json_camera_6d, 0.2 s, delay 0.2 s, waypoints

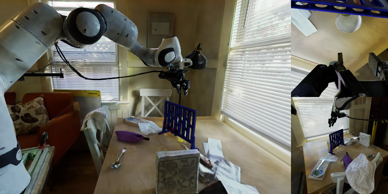R 235 -29 899, 32 83 46, -60 -20 77, 48. Camera 484, 1 -97 -22
{"arm": {"position": [0.235, -0.029, 0.899], "rotation": [-0.729, 0.528, -0.435, -0.603, -0.197, 0.773], "gripper": 0.048}}

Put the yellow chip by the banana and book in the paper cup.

{"arm": {"position": [0.188, -0.016, 0.867], "rotation": [-0.735, 0.510, -0.447, -0.603, -0.190, 0.774], "gripper": 0.088}}
